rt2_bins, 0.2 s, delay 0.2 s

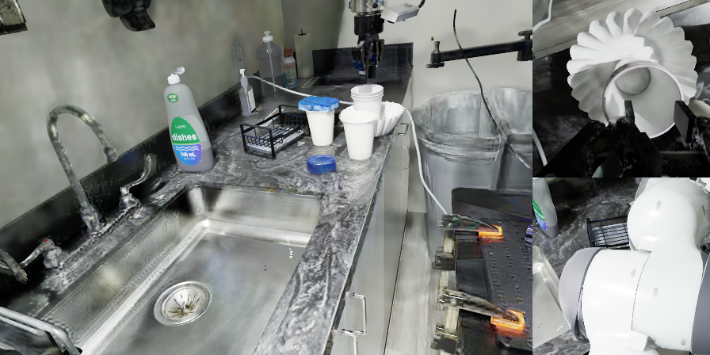R 413 -495 162, 2 1 -100, 33 94 2, 42. Camera 265 538 428, 39 -79 -47, -92 -37 -15

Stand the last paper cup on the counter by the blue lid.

0 128 128 128 128 128 129 131
